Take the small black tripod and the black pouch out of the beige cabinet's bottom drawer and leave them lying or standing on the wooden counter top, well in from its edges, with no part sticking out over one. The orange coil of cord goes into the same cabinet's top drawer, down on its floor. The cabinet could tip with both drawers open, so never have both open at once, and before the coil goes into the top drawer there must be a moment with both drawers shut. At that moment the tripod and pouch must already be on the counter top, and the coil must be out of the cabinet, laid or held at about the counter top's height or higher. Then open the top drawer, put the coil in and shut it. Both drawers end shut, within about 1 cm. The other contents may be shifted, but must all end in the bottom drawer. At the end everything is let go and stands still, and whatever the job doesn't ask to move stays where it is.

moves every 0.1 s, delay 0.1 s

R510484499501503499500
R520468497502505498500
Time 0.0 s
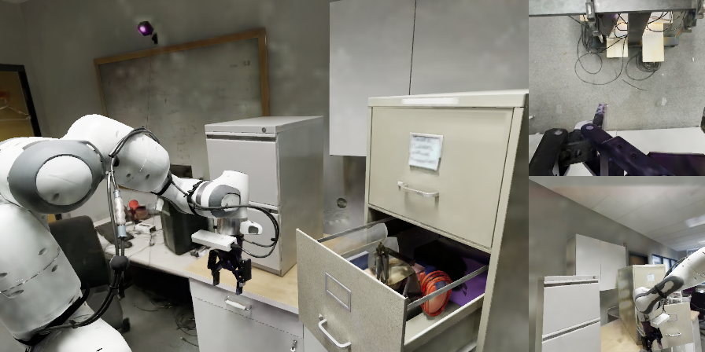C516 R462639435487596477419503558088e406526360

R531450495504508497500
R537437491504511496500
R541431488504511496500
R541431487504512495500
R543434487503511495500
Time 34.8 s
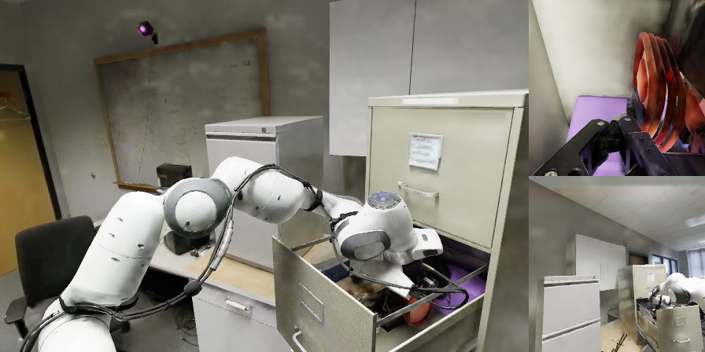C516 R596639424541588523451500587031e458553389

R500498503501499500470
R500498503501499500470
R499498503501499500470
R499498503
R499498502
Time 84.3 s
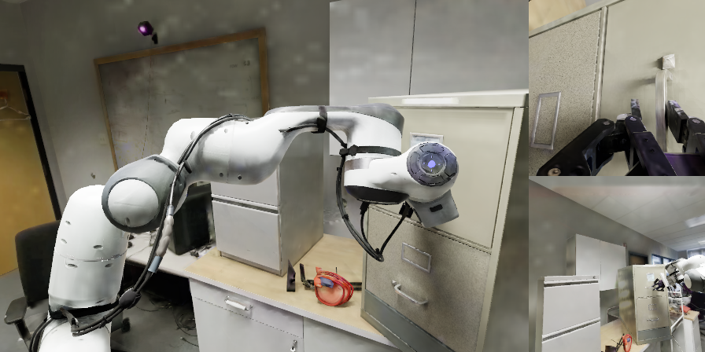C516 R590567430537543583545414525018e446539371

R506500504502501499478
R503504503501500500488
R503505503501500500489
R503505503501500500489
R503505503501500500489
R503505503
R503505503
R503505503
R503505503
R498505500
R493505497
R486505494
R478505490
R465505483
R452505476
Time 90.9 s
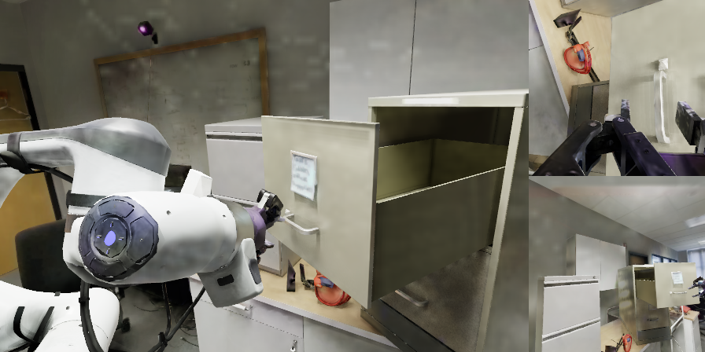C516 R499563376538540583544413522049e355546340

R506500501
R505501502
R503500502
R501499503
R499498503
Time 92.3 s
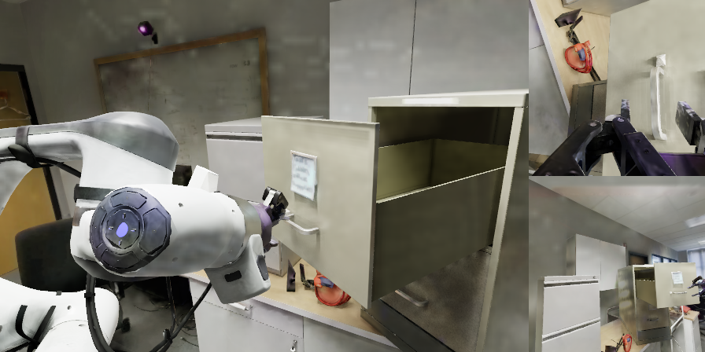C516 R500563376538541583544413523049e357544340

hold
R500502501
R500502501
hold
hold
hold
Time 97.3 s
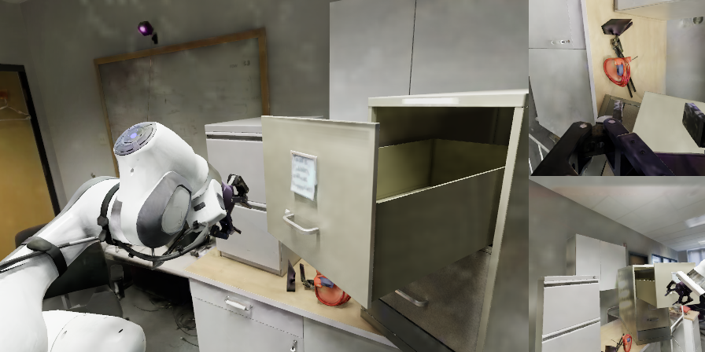C516 R480573415535568564540427555060e401584281

R496519532487502498500
R500520533487502498500
R504521535487502498500
R506524540486502497500
R506519533488502498500
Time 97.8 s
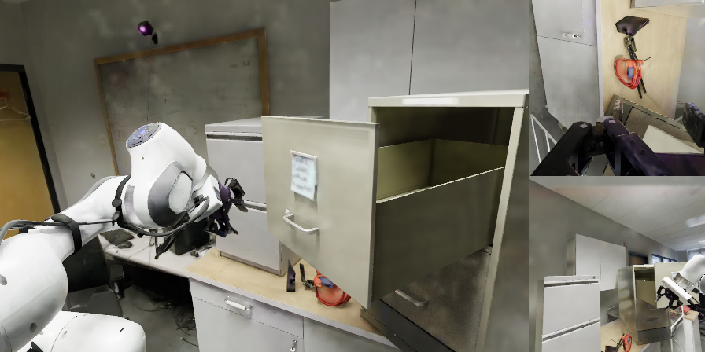C516 R477582429538575554538434565060e403567289

R510520534487502498500
R515520535487503497500
R518521539486503497500
R517517532488503497500
R519518534488503497500
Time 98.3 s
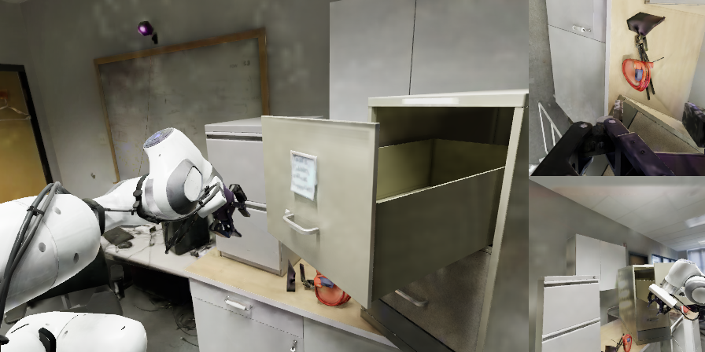C516 R479590439539580546537440571060e407553299

R521520536487503497500
R523523539486502497500
R520519532488502497500
R523521534488502497500
R526523535488502497500
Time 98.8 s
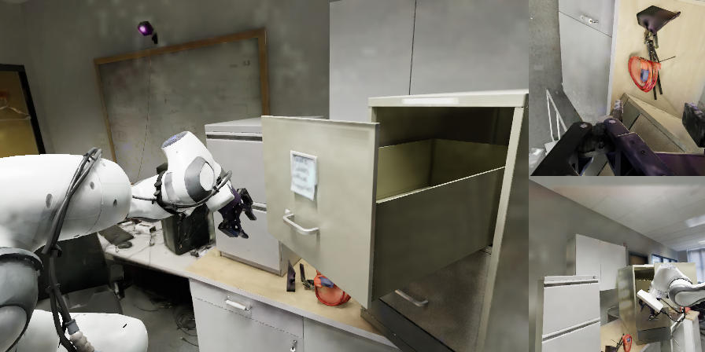C516 R483597450542583536536448577060e412540315

R528526537487502497500
R525521531489502498500
R528523532489502498500
R530524532489502498500
R533527534488502498500
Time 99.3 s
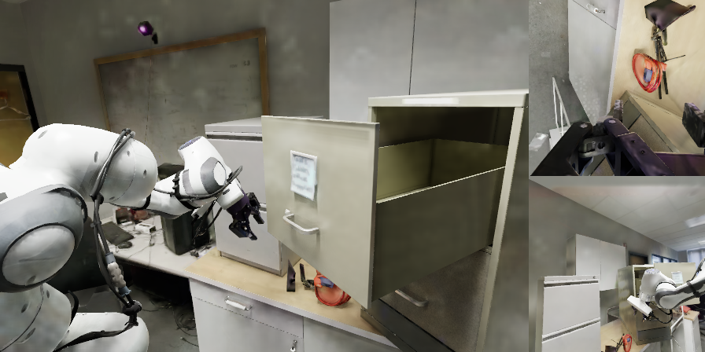C516 R490605461545586526535457583060e415531336

R528523528490501499500
R529525529489500500500
R530526530489500501500
R534529532488499501500
R529524526490499500500
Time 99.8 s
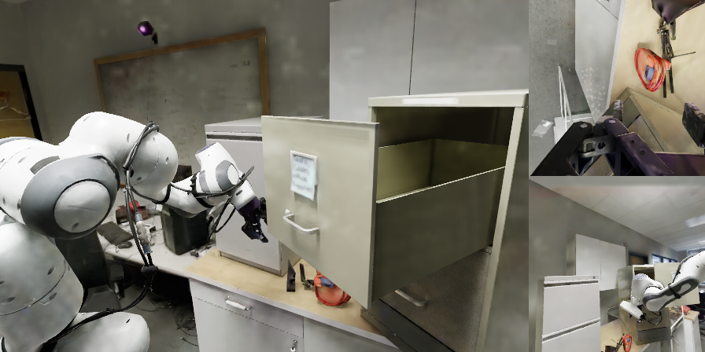C516 R498613470546587517535465587060e417528355

R531526527490499500500
R532528528489499500500
R535531529488499501500
R530525524490499501500
R532528526490499500500
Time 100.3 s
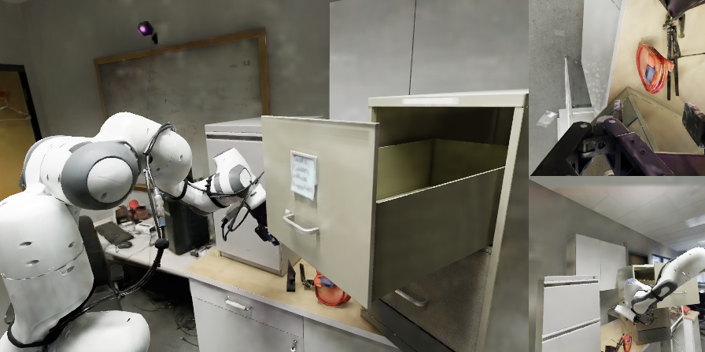C516 R507620476546588509535473590060e417529373

R534530526490498500500
R537533527489498501500
R533529522490498501500
R535532522490499501500
R535535522489499501500
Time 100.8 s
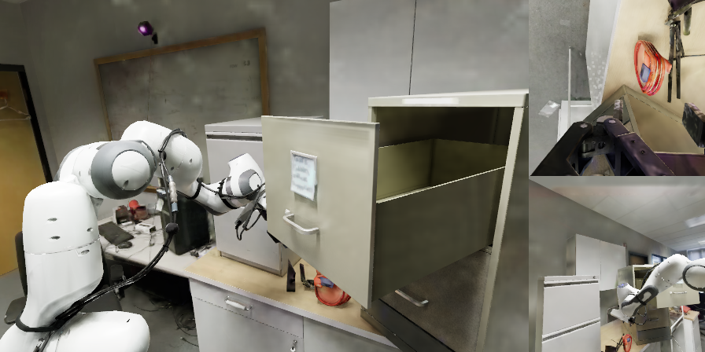C516 R517628485547588502533481592060e418535393

R537538523489498502500
R529534518490499502500
R530537518490499503500
R529540517490499504500
R530541517490499504500
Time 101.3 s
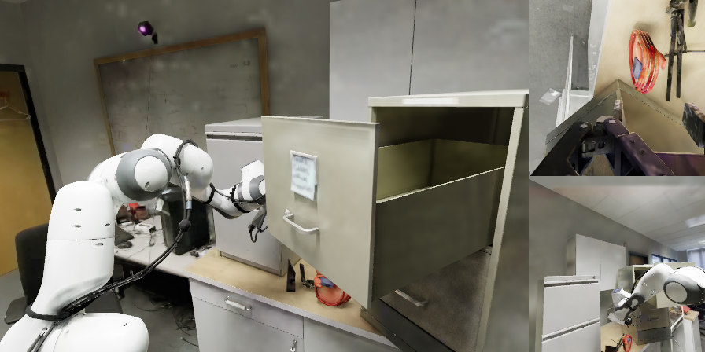C516 R526635491549587496531487594060e421543406

R527539514491499504500
R523538511492500504500
R519536508493500505500
R515534506494500505500
R512531504495499506500
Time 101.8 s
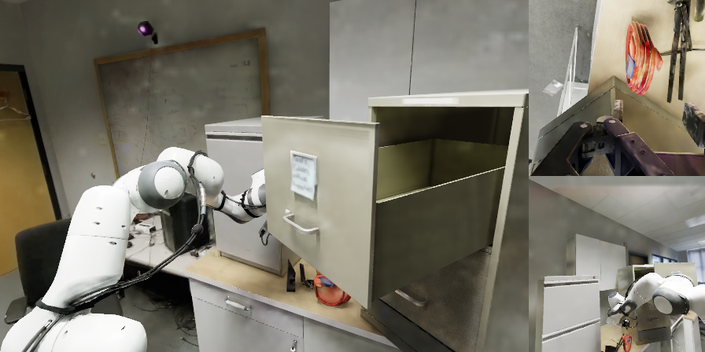C516 R534643495550586490531493595060e425552415

R510529502496499506500
R508527501497500506500
R507526500497500506500
R506526500497500506500
R505527500497500507500
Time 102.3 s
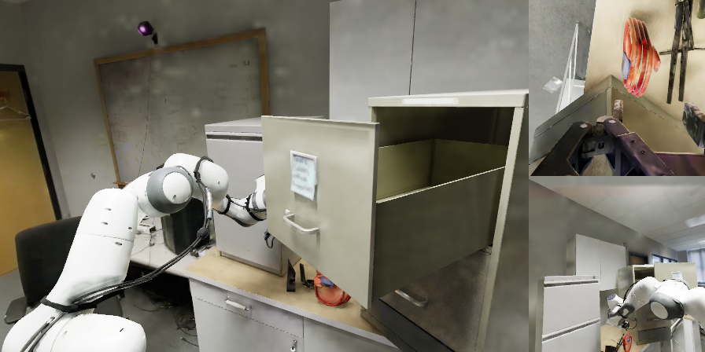C516 R538647496551585489530495595060e428557418

R504526499497500507500
R502524498497500507500
R501521498497500506500
R499520498497500506500
R498519497498500506500
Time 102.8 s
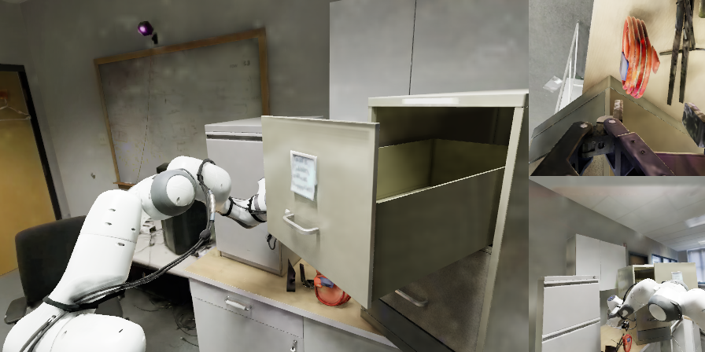C516 R539648496551585488530495595060e429559420

R498519497498500507500
R500517497498500506500
R501511498499500504500
R502506500
hold
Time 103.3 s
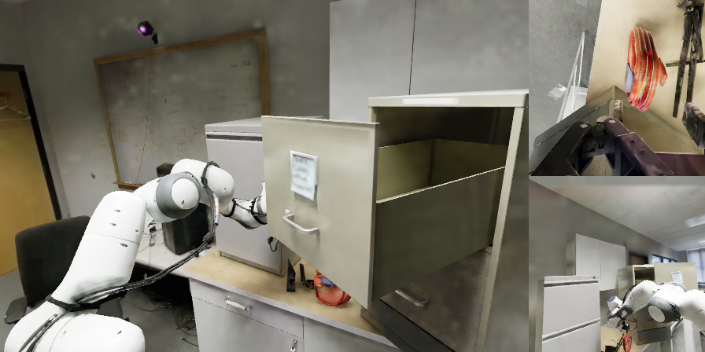C516 R539654495545588486531499595060e431561420

R498499501
R498498500
R498498499
R499498499
R498499498
R498499498
R498499498
R499499498
R499499498
R505512496
R512525494
R512525494
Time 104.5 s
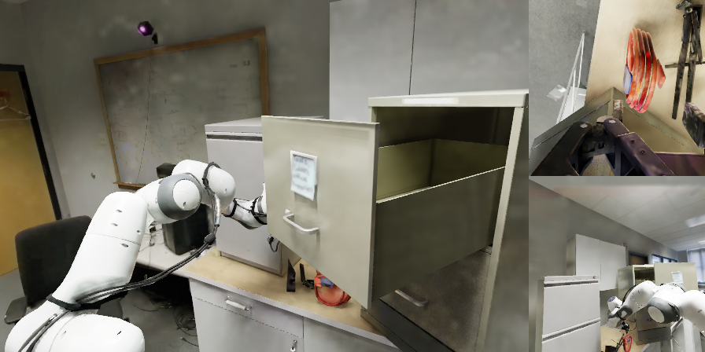C516 R540655495545588485531500595060e432562421

R516532496500500499500
R519534498
R519535501
R520534502
R521532503
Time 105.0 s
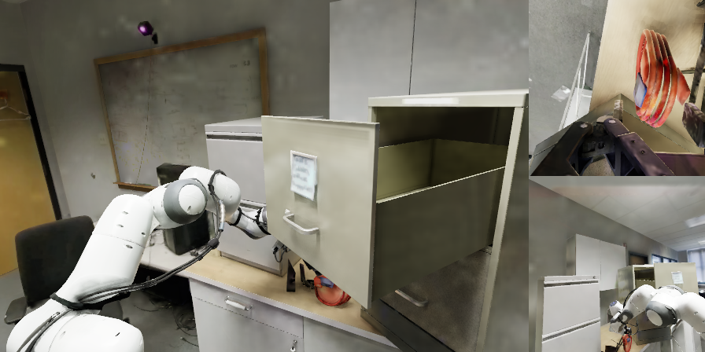C516 R543665491544588484532501595060e435566423

R521530505
R517522506502499499460
R513514508502499499460
R510508509502499499460
R508505509502499499460
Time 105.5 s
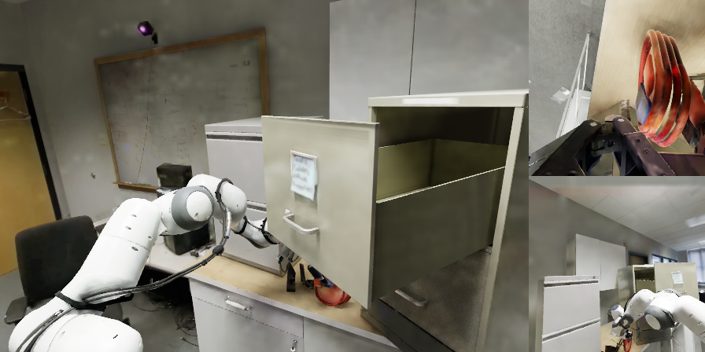C516 R547671490545588484532501595039e438570424

R507505507502499500461
R506506505501499500470
R506506505501499500470
R505506504501499499470
R504506503
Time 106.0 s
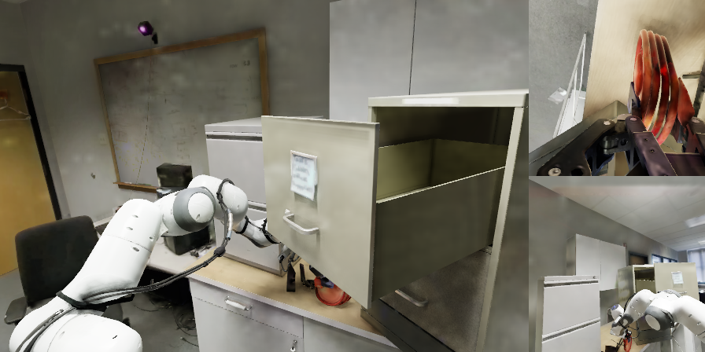C516 R548671492545588485532500595031e438571424

R502506502
R501506501
R500506501
R498491501
R497477500
R492454499500501500490
R487432498500502500490
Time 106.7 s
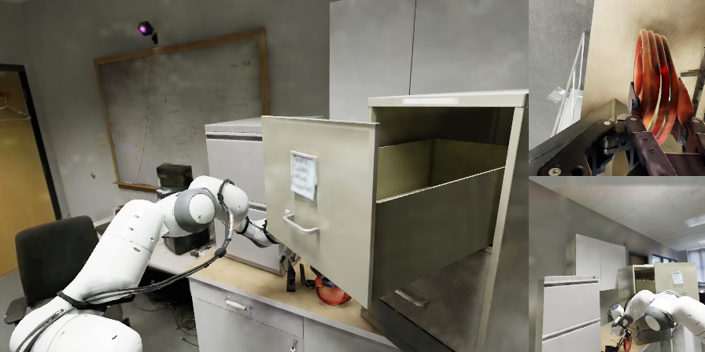C516 R549670493545588486532499595031e438570423

R481412494500503500490
R480424492
R477420488498503500490
R475420483497503499490
R474415480497504499490
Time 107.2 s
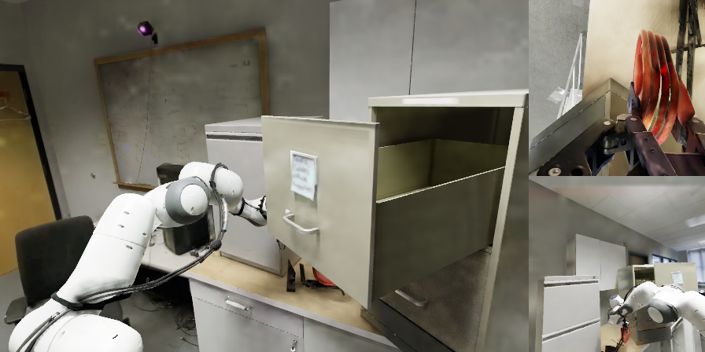C516 R545648495544589487534497594031e435562419

R478432481497503498490
R477428479497504498490
R477425477497505497490
R474418475497506497490
R479433478498505496490
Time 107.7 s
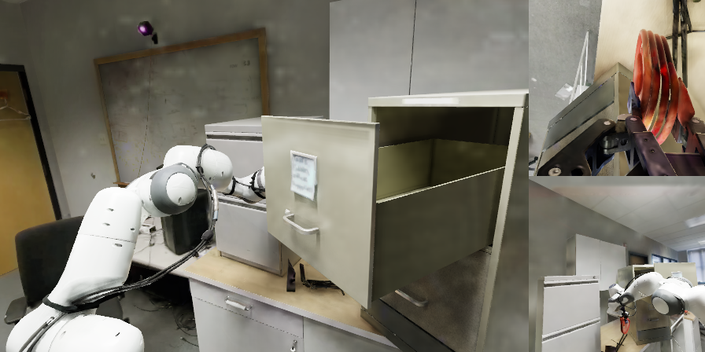C516 R539625493543589485537497593031e430553414

R478429478499506496490
R477426476499507496490
R474419474499508495490
R479434477499506495490
R478431475499506495490
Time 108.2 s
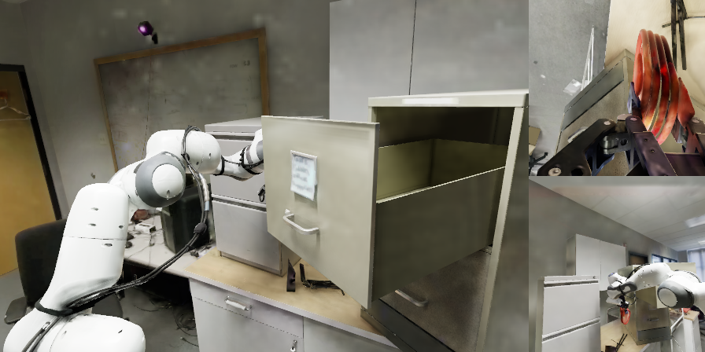C516 R532603491544588485540495592031e426546407

R477429473499507494490
R475421470500508493490
R480436474500507494490
R478433473501507494490
R478430470501508494490
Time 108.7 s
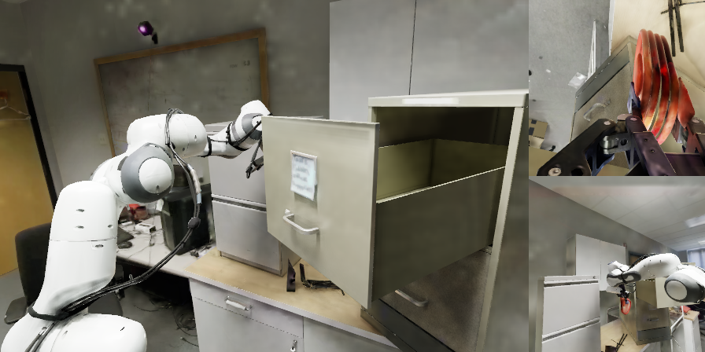C516 R525582487547587485543492590031e422540401

R476422467501509492490
R481438472501508493490
R480435471502507492490
R480433468502508492490
R479425464502509491490
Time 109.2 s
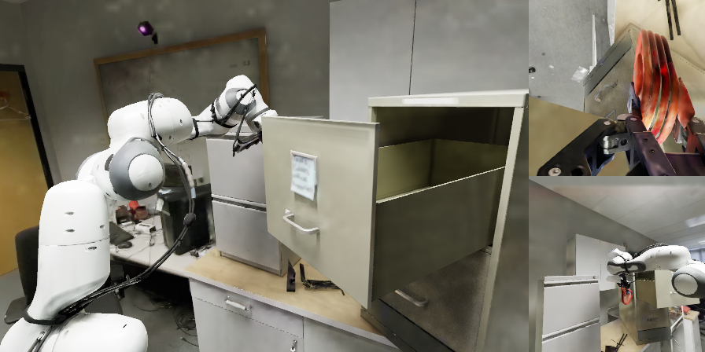C516 R518561482551585485547487587031e419536396

R477418462503509490490
R483437468502507492490
R485437465503507491490
R487436462503508490490
R489430453503509489490
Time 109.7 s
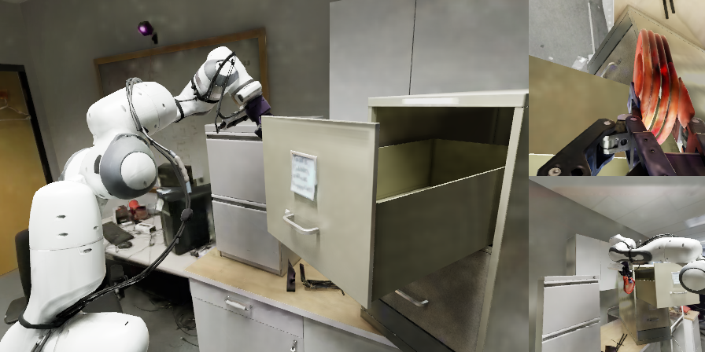C516 R511538474557581486550480585031e417534391

R490425447504510489490
R493444456503508492490
R499451451503508493490
R505456446502509493490
R506467455501508494490
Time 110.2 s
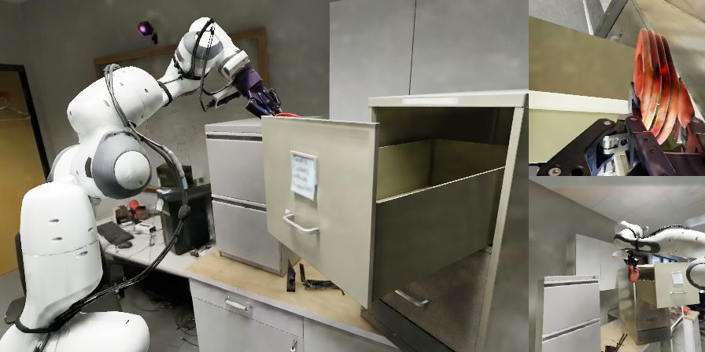C516 R509518461562577486553472580031e416532387

R504478466501506496490
R502487477500505497490
R501492483499504497490
R501493485499504497490
R501493486499504497490
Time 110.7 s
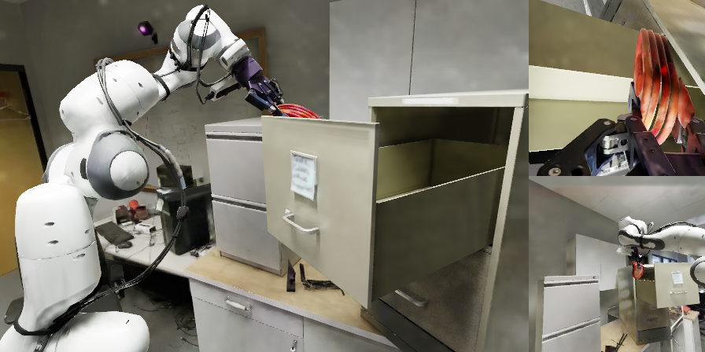C516 R510514456563576484555471578031e416531384

R501495488500503498490
R500497491
R499499494
R499501497
R500503499
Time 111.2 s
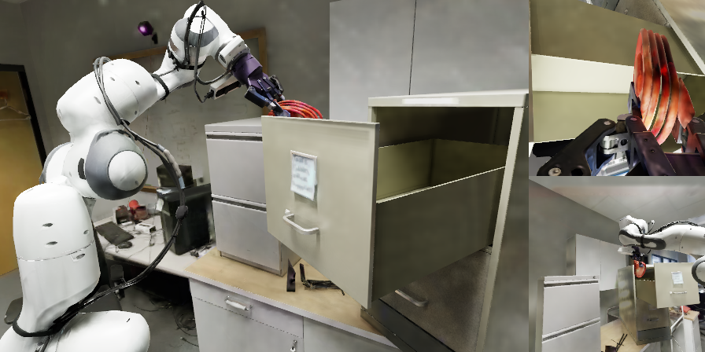C516 R510512453564575483556470577031e416531383

R500503501
R501502501
R501500502
R501499502
R501498502
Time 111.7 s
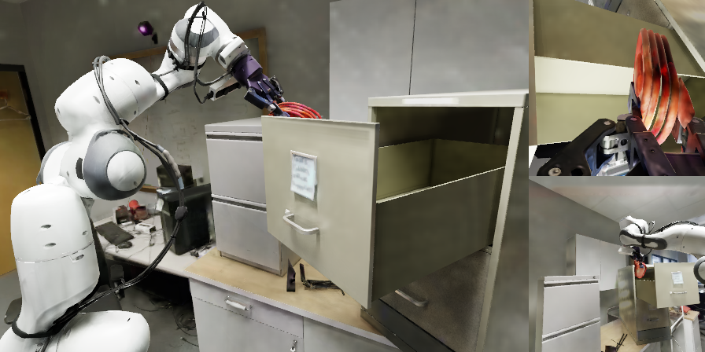C516 R510513452564575483556470577031e415530382

R501498502
R501498502
R501498502
R501498501
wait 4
R508496488499503499490
R517493475499505499490
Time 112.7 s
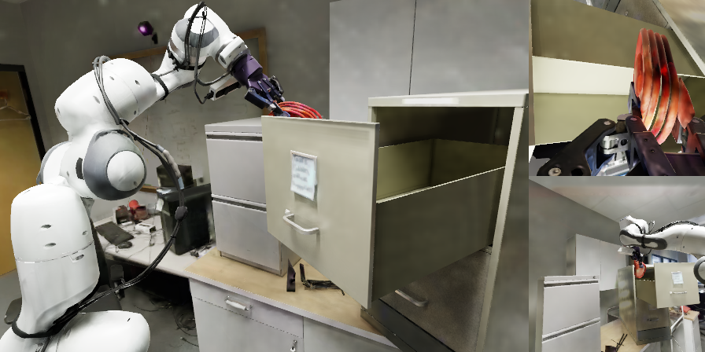C516 R510513453564575483556470577031e416530382

R521492468499506499490
R527495462498507500490
R529498460497507501490
R530501459497508501490
R523502470497505501490
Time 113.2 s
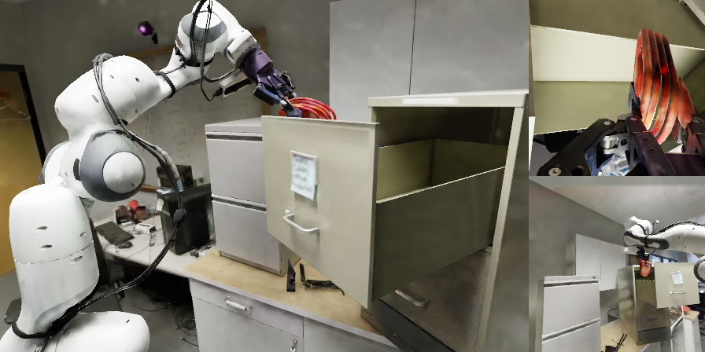C516 R519510440563574477563469572031e417530380

R523510473496506502490
R525517475496506504490
R529524473495508505490
R525521480496506505490
R524528485497506506490
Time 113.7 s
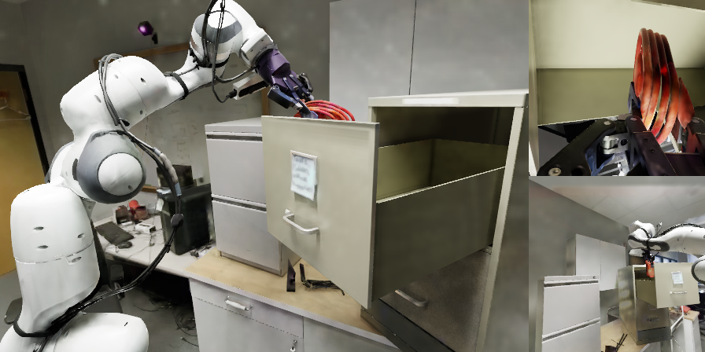C516 R527514428559574468570473566031e420530380

R524534490497506507490
R526540490497507508490
R521532493498505507490
R522534494498505508490
R521537494499505509490
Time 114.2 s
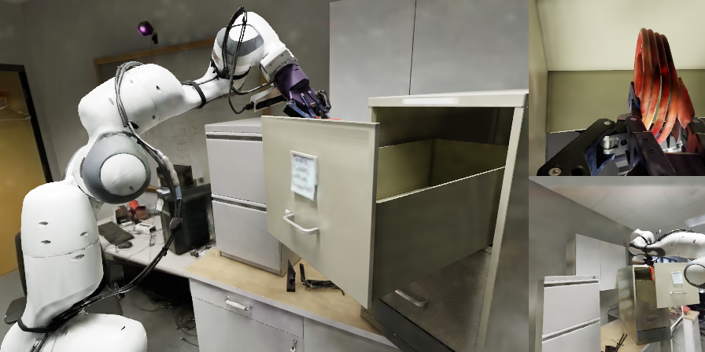C516 R535525423550577461577480560031e423532383

R522542493499506510490
R518533494498505508490
R519533492498504509490
R519535489499504511490
R521538486500504513490
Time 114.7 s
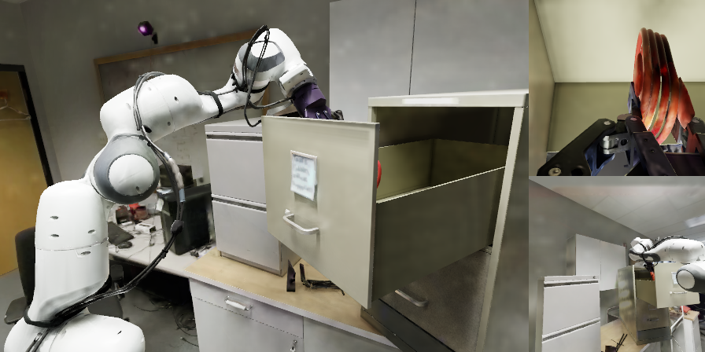C516 R542540420538581456583490555031e428535388

R517528487500503510490
R519527486499504512490
R519528488499504514490
R516524491500503513490
R513528495499502509490
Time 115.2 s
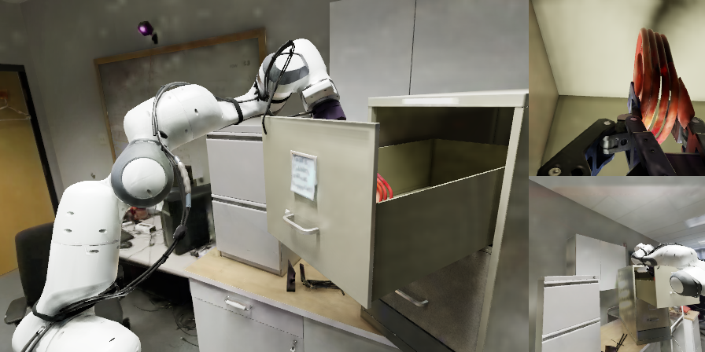C516 R548550414526586455586500551031e434539391

R507533501499500505490
R500530505500499504490
R497527505501499503490
R495518501
R494511498
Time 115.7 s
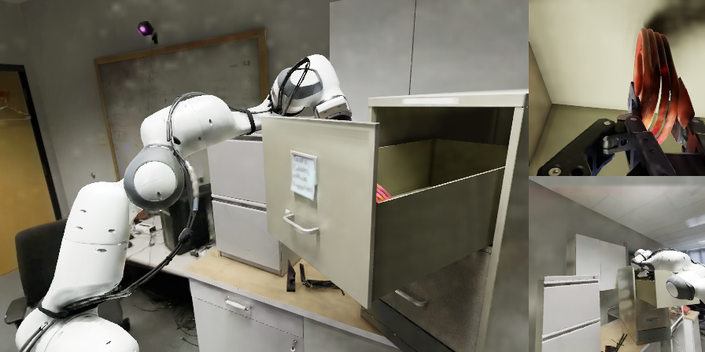C516 R551559415524585453586504551031e438541393

R493506497502501502528
R493506497502501502528
R493506498501501502528
R494506498501501502521
R491493505501501502512
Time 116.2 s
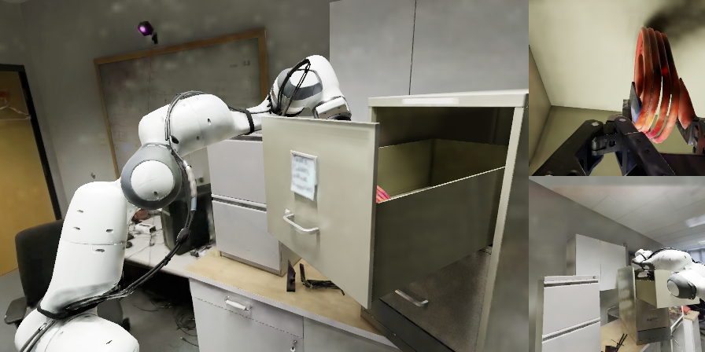C516 R550559414523586454586504551055e437541393

R489479513
R482465518500499500500
R478457523499497498500
R470454524498490496500
R461452523496484494500
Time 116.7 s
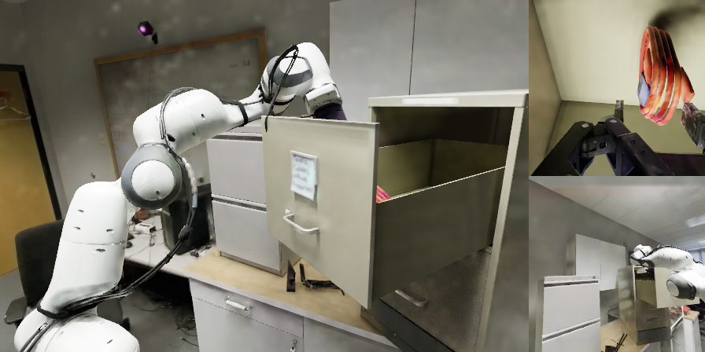C516 R545547418527585456585500552059e434540392

R459448514495478495500
R461446507497474497500
R470449495499472500500
R478453486500471501500
R482458481500471502500
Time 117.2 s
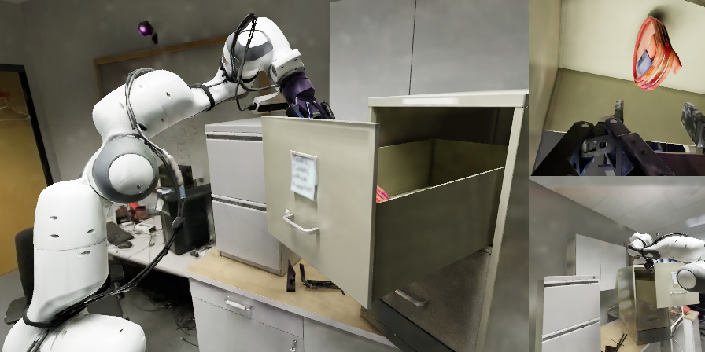C516 R532525421545580461568497573059e424533383

R481461479500471502500
R480466479499472501500
R478469479499472500500
R483481486499480500500
R489491493500487501500
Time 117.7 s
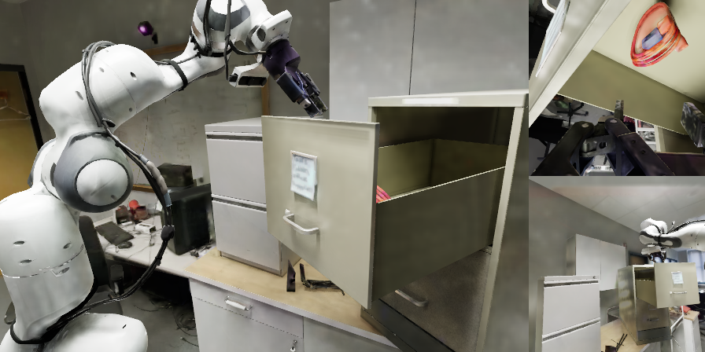C516 R526511412555580477542497591059e419528367

R495499499499493501500
R499501503498496500500
R500500504497498500500
R499498504498498499500
R499496501
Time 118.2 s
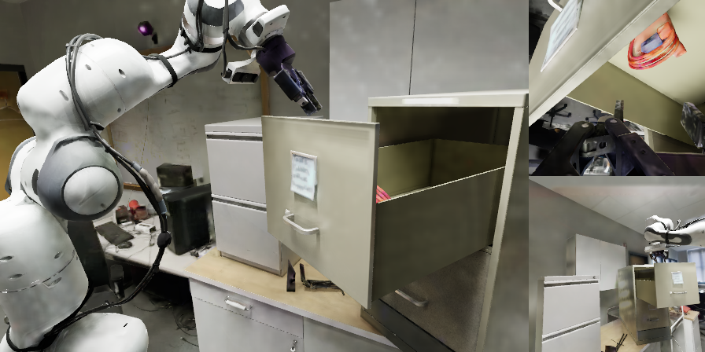C516 R525512412555581480537498593059e417527360

R500495499
R501497498
R501497498
R501497498
R501498498
